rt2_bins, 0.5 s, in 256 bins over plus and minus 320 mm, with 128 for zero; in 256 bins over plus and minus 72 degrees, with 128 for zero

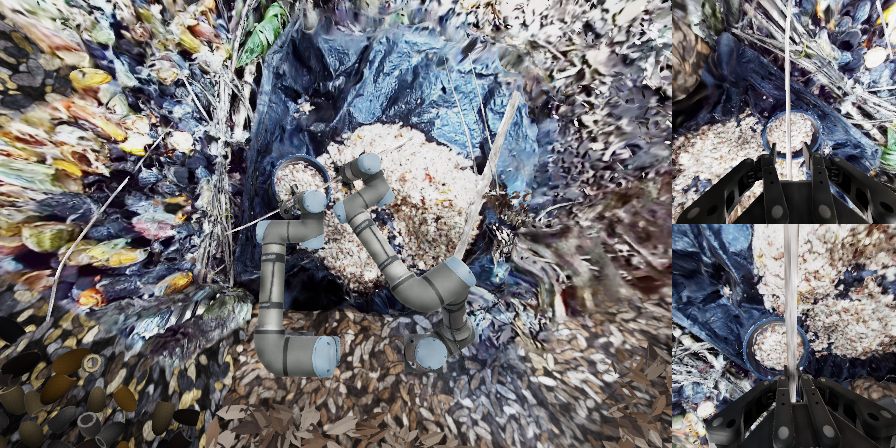R 687 87 435, 20 42 -89, -78 -48 -40, 14. L 560 241 501, 32 33 -89, 79 42 44, 44. Camera 13 5 1970, 30 5 -95, 2 -100 -5

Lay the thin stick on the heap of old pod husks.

0 128 128 128 128 128 128 253 132 132 118 128 128 128 245
